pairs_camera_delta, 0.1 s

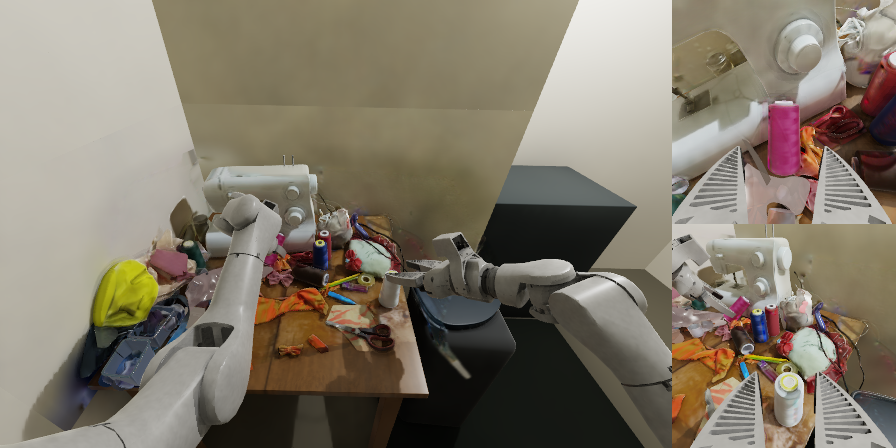R 171 123 716, -50 7 87, 81 -33 49, 71. L -221 80 879, -6 29 95, 92 39 -6, 103. Base. Camera 661, 2 -82 -57

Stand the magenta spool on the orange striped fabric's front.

R: position x=+0 y=+0 z=+0 rotation rx=+0.1 ry=+0.1 rz=+0.0 grip=+2 | L: position x=+0 y=+4 z=+11 rotation rx=+0.3 ry=+0.2 rz=-0.2 grip=-7 | base forward=+0 left=+0 turn_left=+0.0
